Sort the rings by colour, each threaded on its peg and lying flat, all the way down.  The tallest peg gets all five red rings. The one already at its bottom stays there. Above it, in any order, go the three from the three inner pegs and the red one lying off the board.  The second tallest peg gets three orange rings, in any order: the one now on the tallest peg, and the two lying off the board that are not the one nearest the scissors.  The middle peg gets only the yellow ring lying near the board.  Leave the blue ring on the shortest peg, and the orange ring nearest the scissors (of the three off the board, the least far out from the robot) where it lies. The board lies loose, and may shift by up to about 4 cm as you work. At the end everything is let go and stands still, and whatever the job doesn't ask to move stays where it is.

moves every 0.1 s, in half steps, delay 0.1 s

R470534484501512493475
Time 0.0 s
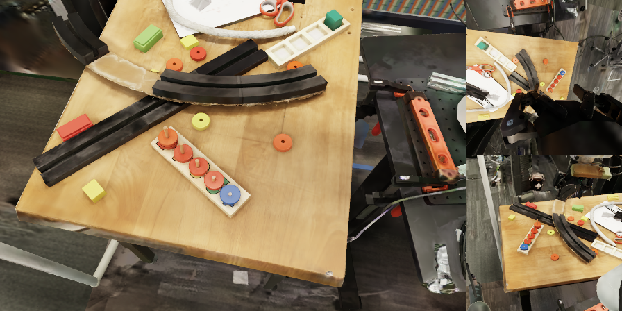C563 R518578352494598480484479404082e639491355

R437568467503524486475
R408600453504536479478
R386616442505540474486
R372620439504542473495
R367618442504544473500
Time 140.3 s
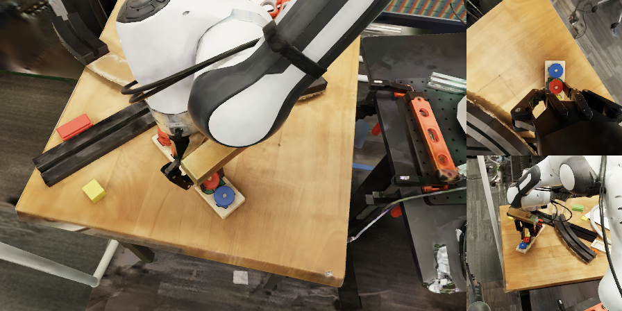C563 R487648316516597482425500434035e572515345

R503430503
R503430503
R481442518513502501490
R461454533527502502490
R432470555545502504490
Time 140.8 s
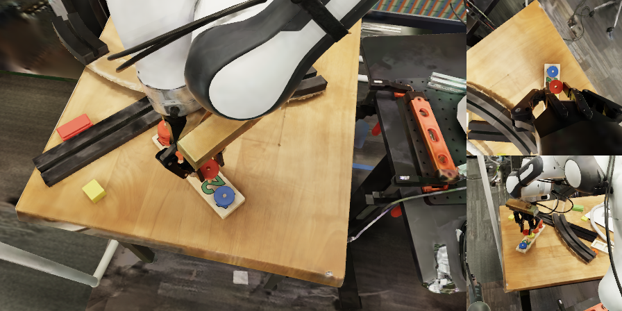C563 R487636317516597482426500433035e577510345

R407482568558502505490
R389492568565502506490
R377500569568502507490
R397526554559502507490
R419548541548502507490
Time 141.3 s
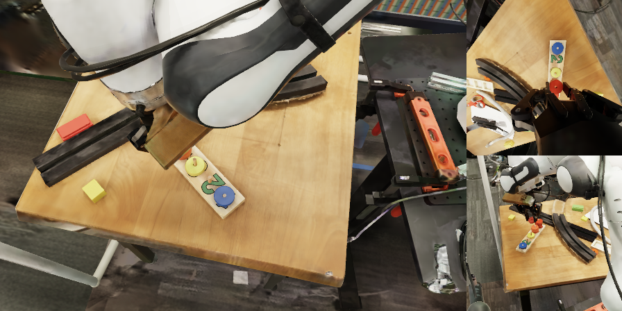C563 R476629328514598513427519434035e574513341

R445558535535502506490
R461556537524502506490
R467536531517502504490
R465518520512502508490
R465508510510500509490
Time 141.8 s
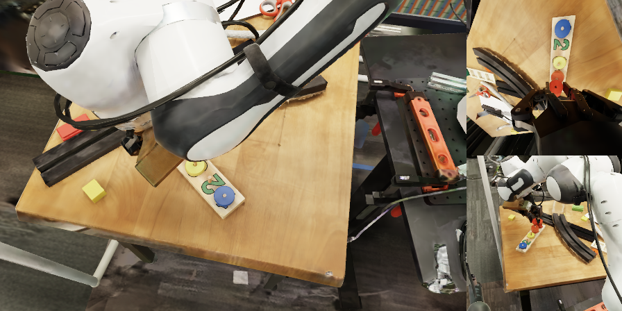C563 R472637334515595526427528438035e568521336

R465504505510500509490
R467506503510500509490
R469508504509500507490
R473510502507500508490
R478510500506500504490
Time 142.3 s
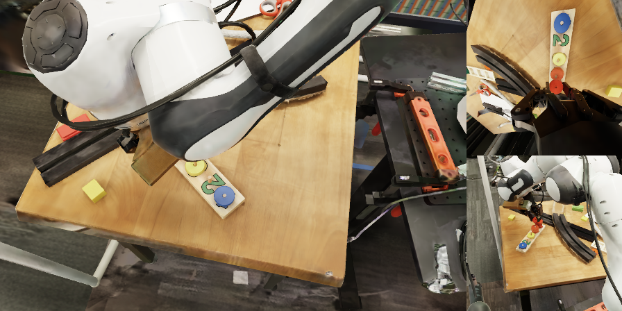C563 R470637335513595528427528438035e568521336

R487508501
R494504500
hold
R501496502
R503494501
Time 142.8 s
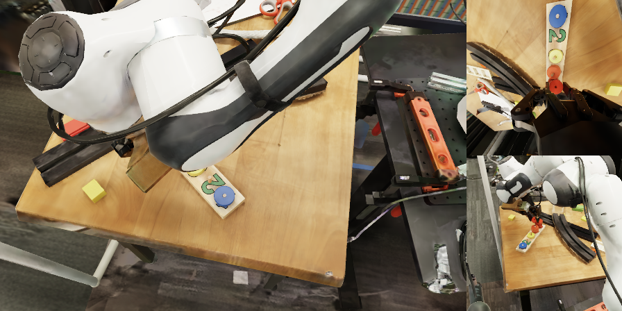C563 R467639335511595531426529439035e566524335

R504496500
R506498500
R506498500
R506498500
R506498500
R506498500
R506498500
R506498500
R506498500
R506498500
R504498499
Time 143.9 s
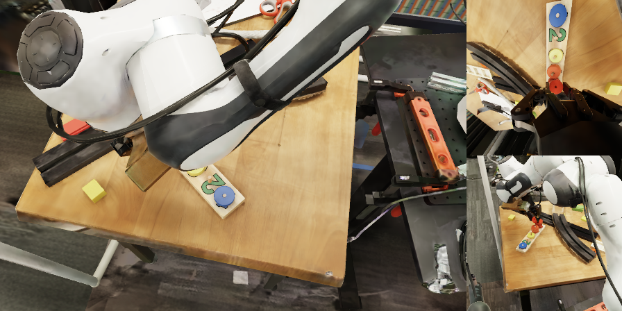C563 R467638335511594531426529439035e566524335

R504498499
R501498504498502501490
R501498508
R500498515
R500498522498504501490
R499500524
R501500523498506501490
R500500517
R501502513
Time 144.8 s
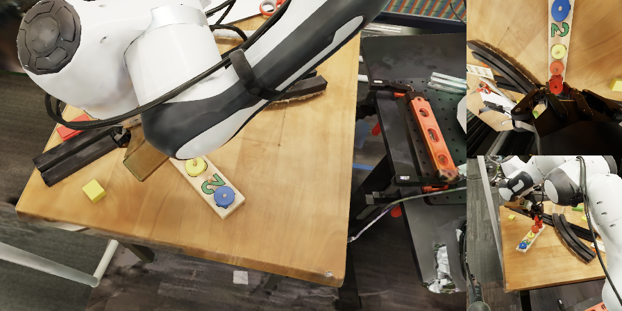C563 R467638339512594530425529441035e566524336

R502502510
R503506507
R502508506
R503512501
R501514497
R501512497
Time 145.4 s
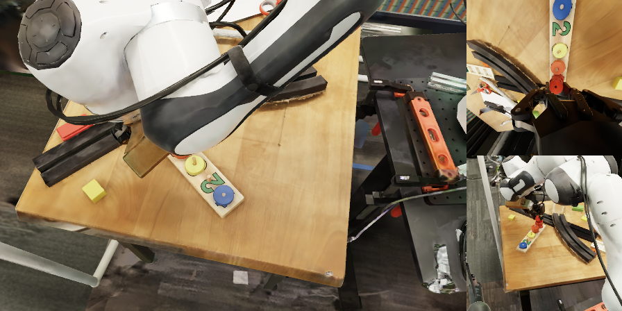C563 R467638340513594530424529441035e566524337

R499512498
R499510496
R499510496
R499510496
R499510496
R497510497
R497508497
R497508497
R497508497
R497506497
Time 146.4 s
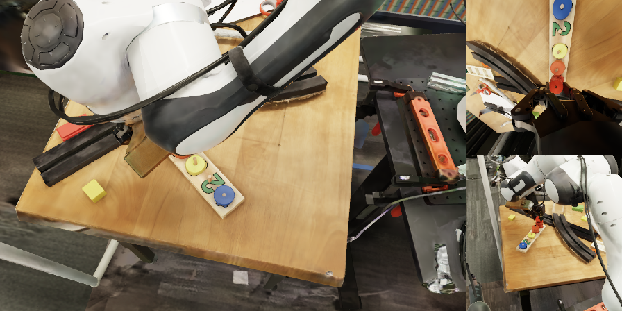C563 R467639340513595530424529442035e566524337

R497506497
R499506498
R499506498
R501504497491498499490
R502502495484498498490
R504502494473498498490
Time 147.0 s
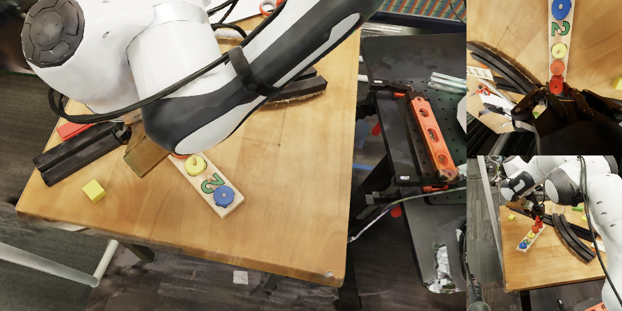C563 R467639340512595528423527442035e566523337

R507502495464496497490
R509502496457494496490
R511502496453494495490
R514504492453494495490
R516504491455492494490
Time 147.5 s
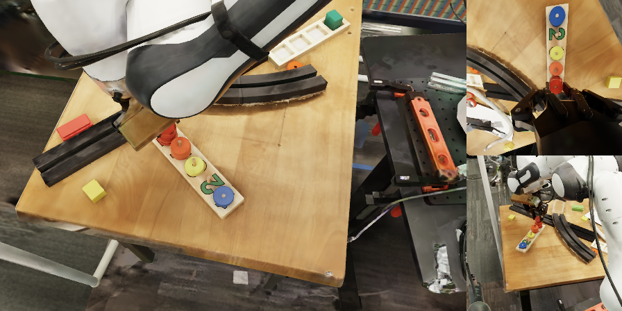C563 R467640339513599507423515438035e566522343

R517506489457492496490
R517508484459490495490
R517508484473492496490
R516506485483492496490
R514506486492492497490
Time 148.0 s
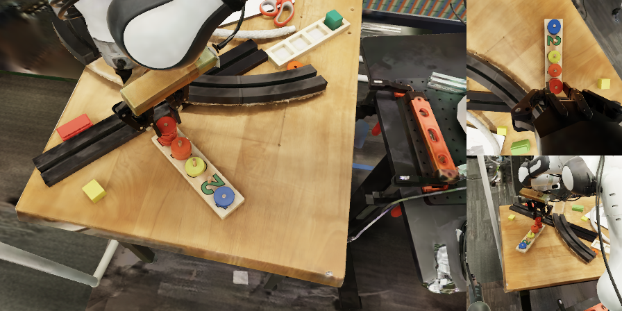C563 R467640339514598485423501436035e565522351

R514506486494492496490
R514506486495492498490
R514506488495492498490
R513506488495492498490
R513504490495494498490
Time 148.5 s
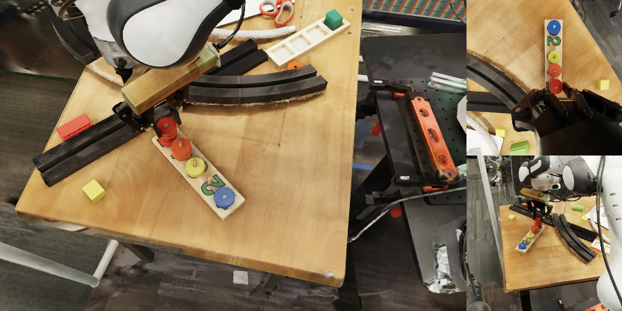C563 R467640339514598484424500436035e565522351

R510500492495494498522
R507496495495494498522
R507472495495494498522
R505446496495494498516
R508414493497494497508
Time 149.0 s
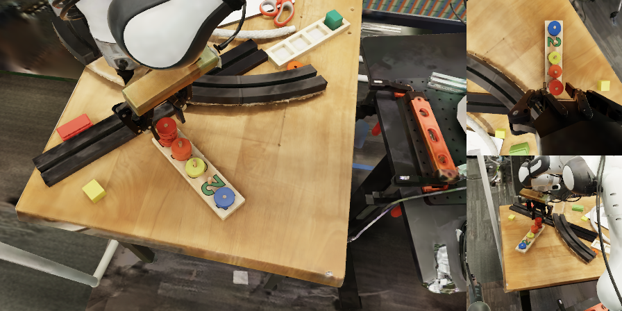C563 R468640338515598483424500436053e566521351

R514388488497494497500
R523364478497494497500
R530352473497494497500
R530386477499496496500
R526424485
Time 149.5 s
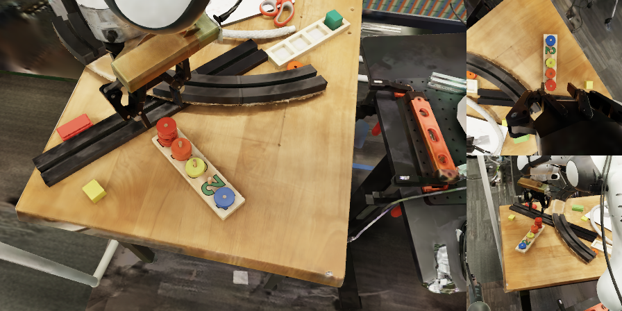C563 R468624336514597482425498434057e571516351

R523462493500498494500
R521484498500498494500
R518490501500500494500
R515488500
R511486500
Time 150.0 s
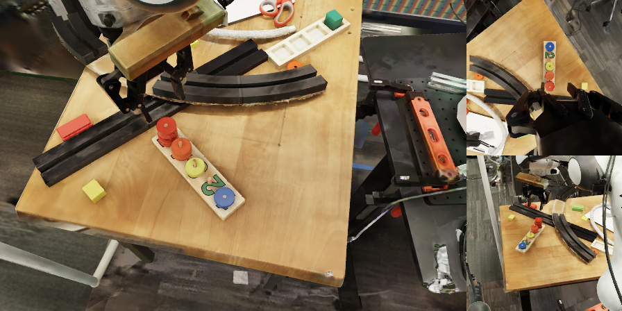C563 R470618334514597482425499434057e574512351

R507486501
R503486503
R501490504
R499496503
hold
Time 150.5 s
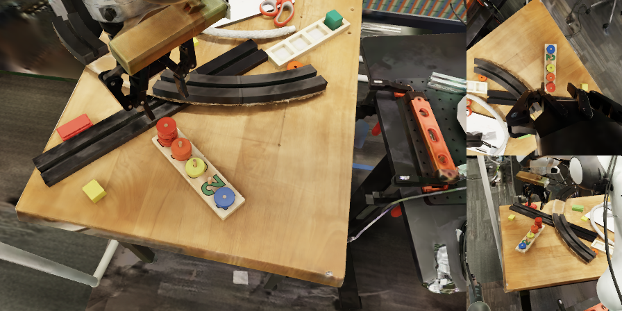C563 R471616334516597481425499434057e575512351

R498504501
R498504501
R499504503
R499504503
R499504503
R498504501
R498504501
R498504501
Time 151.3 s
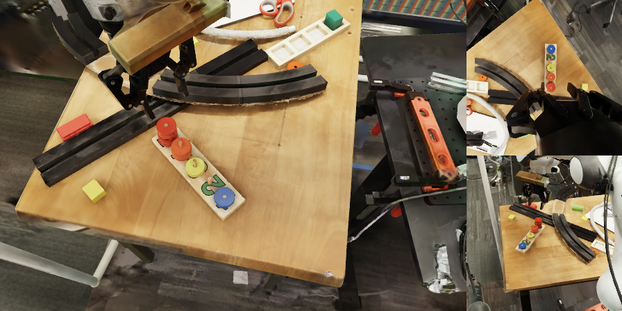C563 R472616334516597482425500434057e575512351

R498504501
R497504499
hold
hold
hold
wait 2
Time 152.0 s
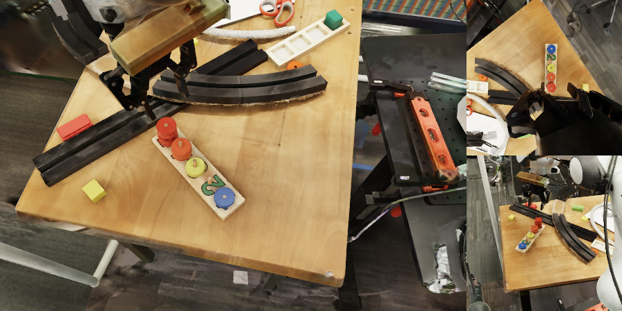C563 R472617334516597482425500434057e574512351

hold
hold
hold
hold
hold
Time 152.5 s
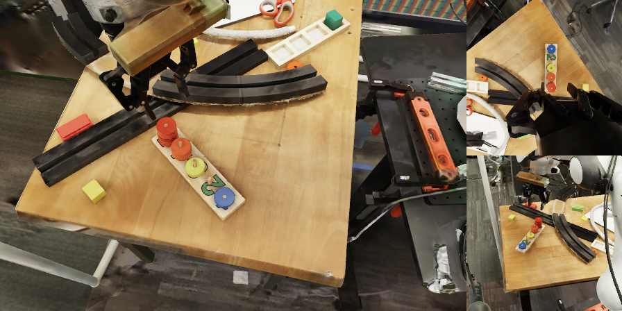C563 R472617334516597482425500434057e574512351

hold
hold
hold
hold
hold
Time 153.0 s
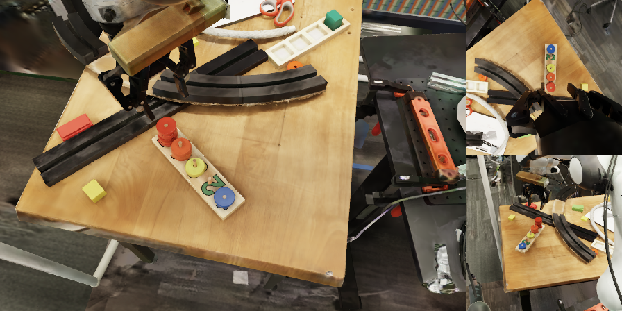C563 R471616334516597482425500434057e574512351

done
